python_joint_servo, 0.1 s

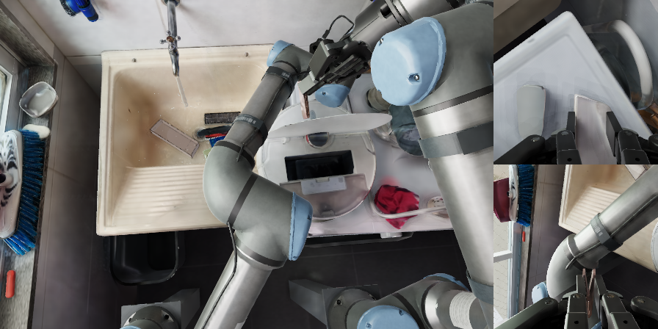R joints -72 -91 -74 -104 131 1, 453 -95 503, -19 62 -76, 20 -73 -65, 10. L joints -122 -156 -36 -70 99 274, 724 -280 25, 20 4 -98, 80 -59 14, 30. Camera 189 47 980, 27 -6 -96, -7 -100 4
right.servo_j([-1.264, -1.591, -1.284, -1.822, 2.282, 0.021])
right.gripper.move(0.010)
left.servo_j([-2.129, -2.716, -0.632, -1.214, 1.720, 4.782])
left.gripper.move(0.030)

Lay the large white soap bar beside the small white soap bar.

right.gripper.move(0.000)
left.servo_j([-2.129, -2.715, -0.636, -1.210, 1.721, 4.782])
left.gripper.move(0.000)
